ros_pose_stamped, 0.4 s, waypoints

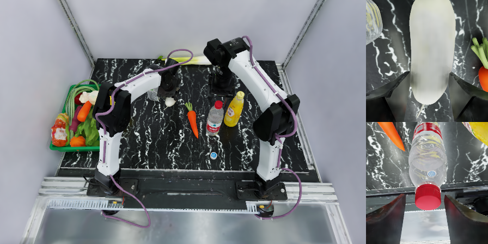R 293 -120 226, 9 -1 -100, -11 -99 0, 49. L 425 85 92, 46 -9 -88, -18 -98 1, 46. Camera -198 8 884, 52 1 -85, 2 -100 0
right_pose: {position: {x: 0.2927, y: -0.1204, z: 0.2260}, orientation: {x: 0.997, y: -0.055, z: 0.046, w: 0.002}}
right_gripper: {position: 0.0493}
left_pose: {position: {x: 0.4253, y: 0.0850, z: 0.0923}, orientation: {x: 0.967, y: -0.085, z: 0.240, w: 0.027}}
left_gripper: {position: 0.0458}

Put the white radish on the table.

right_pose: {position: {x: 0.2889, y: -0.1224, z: 0.2270}, orientation: {x: 0.998, y: -0.055, z: 0.042, w: 0.005}}
right_gripper: {position: 0.0497}
left_pose: {position: {x: 0.4751, y: 0.0706, z: 0.0660}, orientation: {x: 0.951, y: -0.074, z: 0.300, w: 0.024}}
left_gripper: {position: 0.0000}
